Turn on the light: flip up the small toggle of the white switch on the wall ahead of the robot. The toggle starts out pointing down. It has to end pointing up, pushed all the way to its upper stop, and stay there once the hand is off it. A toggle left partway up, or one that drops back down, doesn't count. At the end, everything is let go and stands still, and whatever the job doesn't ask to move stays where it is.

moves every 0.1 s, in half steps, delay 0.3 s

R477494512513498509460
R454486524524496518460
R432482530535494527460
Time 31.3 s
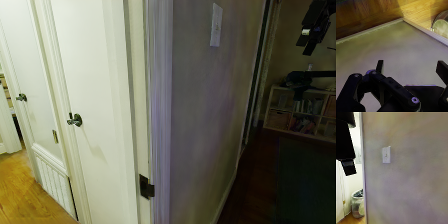C520 R597499377471596497426476437084e672422273

R420478527539492531460
R420474523541490532460
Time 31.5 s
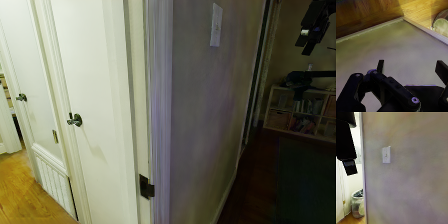C520 R596499378470595500426476437077e672422273

R422472523541490532460
R424472523541490534460
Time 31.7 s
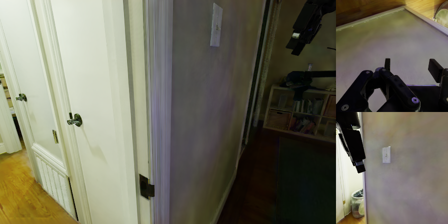C520 R591498382464593508428478434059e673422273

R424472525541490534465
R426474527541490532474
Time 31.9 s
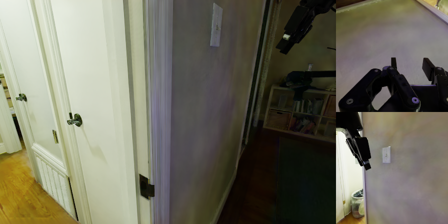C520 R584496385457589516431480430040e673423273

R428474529541492532483
R429476532541492530492
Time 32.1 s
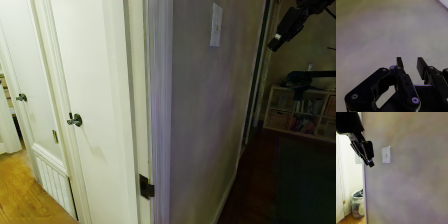C520 R578494387450583525434482427022e674423273

R429478536543492530500
R452488528530494519500
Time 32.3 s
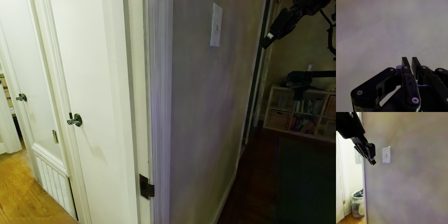C520 R572492389442575532437484424004e675423275

R456490528528496518500
R460486528528496516500
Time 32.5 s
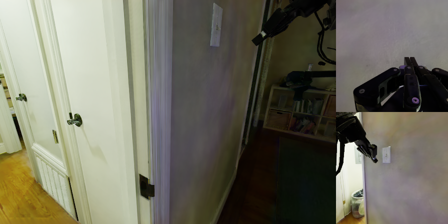C520 R566490391435566538440487421000e675423279

R456480528528496518500
R466482519519494514500
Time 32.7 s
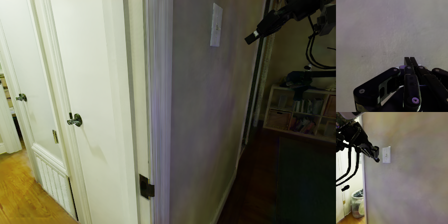C520 R562489393431559542442490419000e676423284

R469482513515494513500
R477480514513494513500
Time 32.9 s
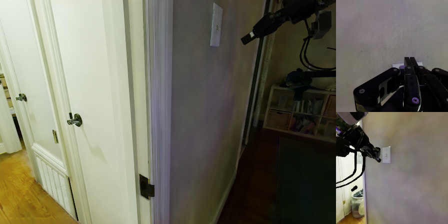C520 R559489395429554546442493419000e677424290

R479480514513496513500
R479482512511494513500
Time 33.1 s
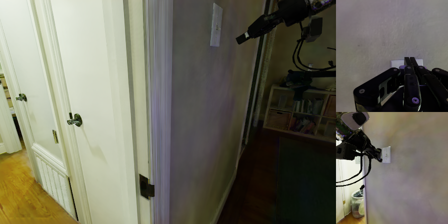C520 R556488396428550548443496418000e678426297

R479482510511494513500
R481482512511494513500
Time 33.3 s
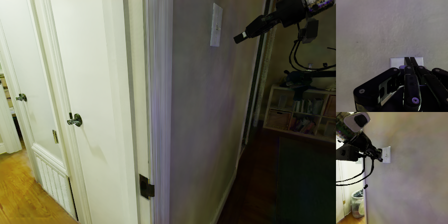C520 R555488397426546549443497418000e680428302

R481484514513494511500
R483486512511496509500
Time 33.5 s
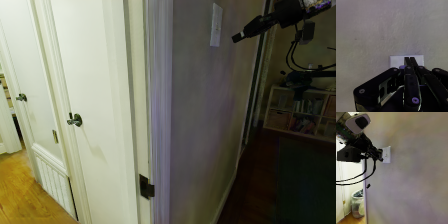C520 R553487398425544550444498417000e681430308

R487488509509496507500
R493490507507498505500
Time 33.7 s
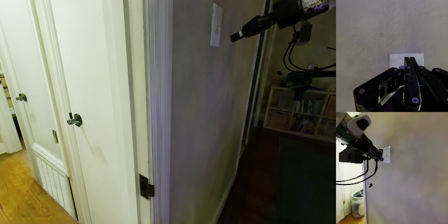C520 R552486399424541550444499417000e683432312

R495490507504498504500
R497492508
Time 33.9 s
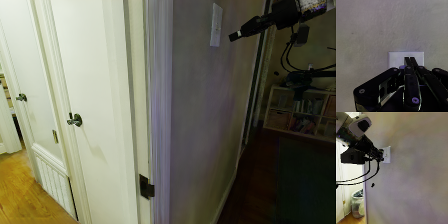C520 R551486399423538550445499416000e684435315

R499492508
R499494506
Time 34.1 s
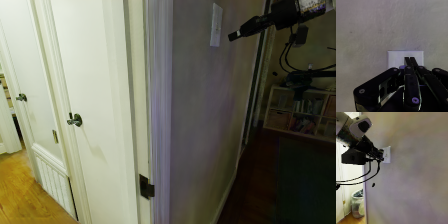C520 R550486399422537550445499416000e685436317

R499494506
R498496502
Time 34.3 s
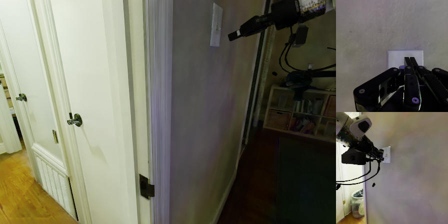C520 R550486399422537550446499416000e685436318

hold
hold
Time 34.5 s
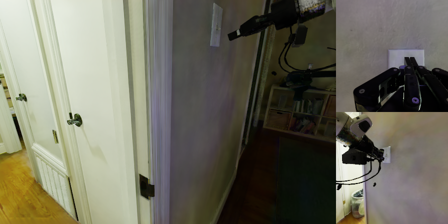C520 R550485400422536550446500416000e685437318

hold
hold
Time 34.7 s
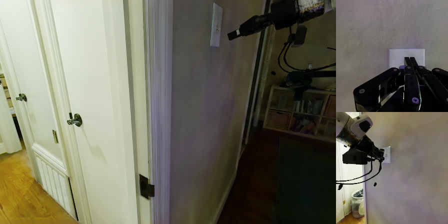C520 R550485400421536550446500416000e686437319

R477500512
R456500524
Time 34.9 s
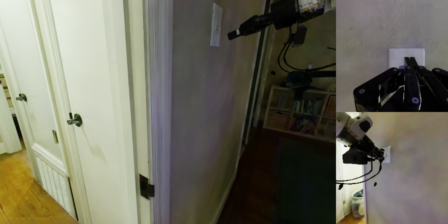C520 R550485400421536550446500416000e686437319

R450500527
R456498526
R472494521
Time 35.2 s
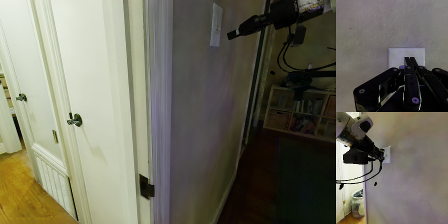C520 R549485400421536550446500416000e685437320

R483490518
R491490513
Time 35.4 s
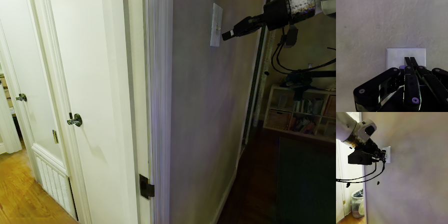C520 R545485402421535549447500415000e682438322

R495490509
R495490507
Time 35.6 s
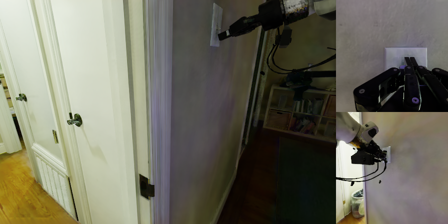C520 R543485403420535549447500415000e680438324

R494488505
R494486503
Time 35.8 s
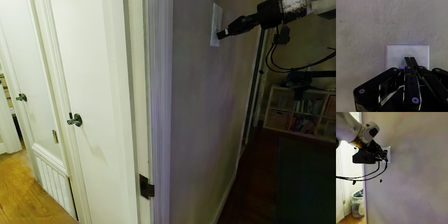C520 R542484404421535550447500415000e679438324

R494482501
R496474500
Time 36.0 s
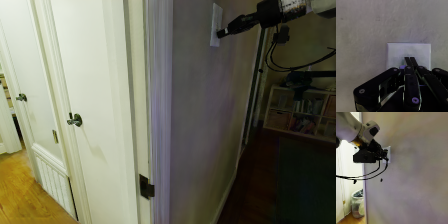C520 R542483405421534551447501416000e678437323

R496468500
R498462500
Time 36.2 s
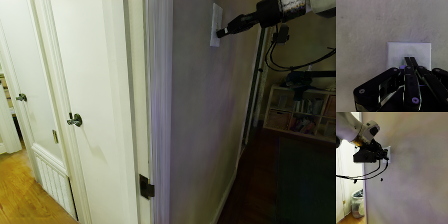C520 R542483405421535551447502415000e678437323

R498456500
R502454498
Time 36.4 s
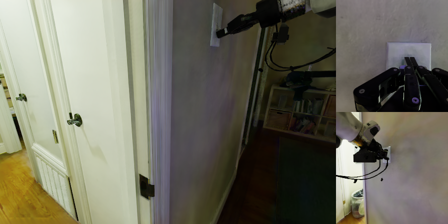C520 R542483405421535550447502415000e677436322

R502452498
R507454493
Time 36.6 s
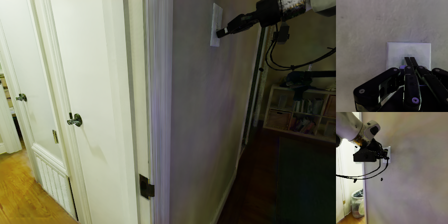C520 R542483405421536550447502415000e677435320

R509466491
R515482487494502501500
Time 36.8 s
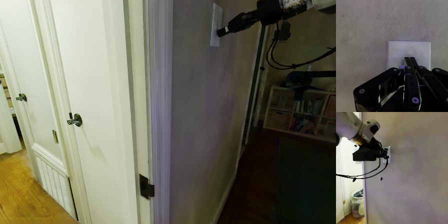C520 R542481404421536550447502415000e677434319

R515484485
R517488482
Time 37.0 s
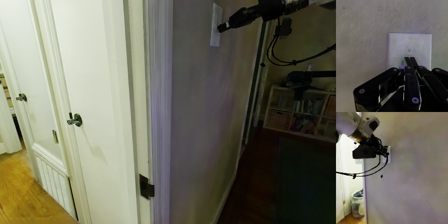C520 R543478404421535551447502415000e678434317

R516490480
R511496483494502501500
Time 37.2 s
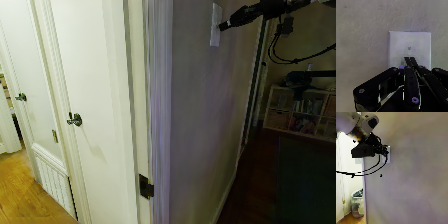C520 R544477404421535551447502415000e678433316

R509506483492502501500
R505514484492500499500
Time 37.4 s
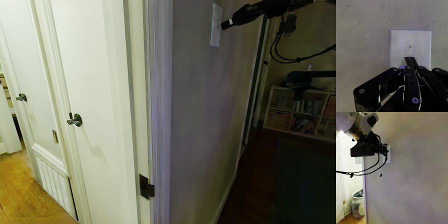C520 R545476404421534551446503416000e679433315

R505516486492500499500
R505514486492500499500
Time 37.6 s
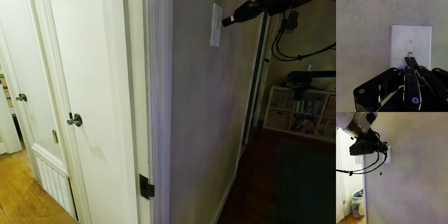C520 R545474404421534551446503416000e680432314

R505514488492500499500
R505512490494502499500
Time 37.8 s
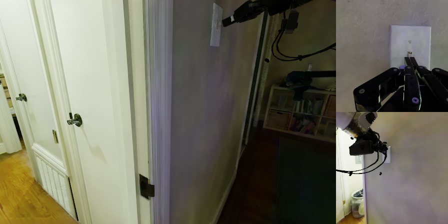C520 R545474403421534551446503416000e680432314

R503510494
R502506496
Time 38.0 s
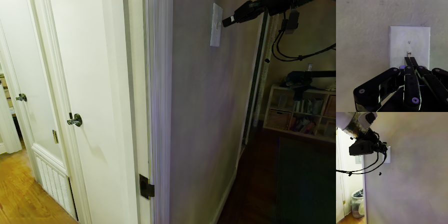C520 R546475403421534551446502416000e680432314

hold
hold
